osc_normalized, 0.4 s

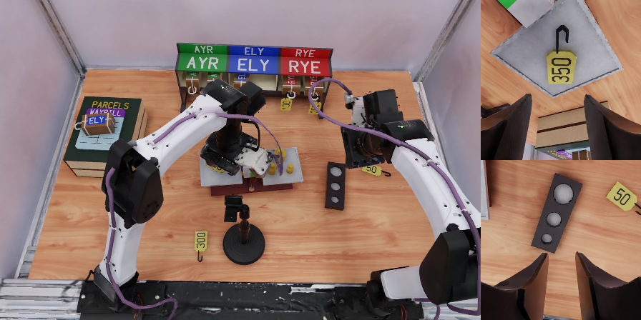R 307 -254 163, 47 10 -88, 22 -98 1, 30. L 331 84 141, 1 0 -100, -86 51 0, 52. Camera -164 16 965, 50 1 -86, 2 -100 0

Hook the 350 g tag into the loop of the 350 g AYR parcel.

[-0.002, -0.004, 0.002, 0.000, -0.003, 0.000, 0.35, 0.005, -0.007, -0.013, -0.006, -0.007, -0.003, -0.16]
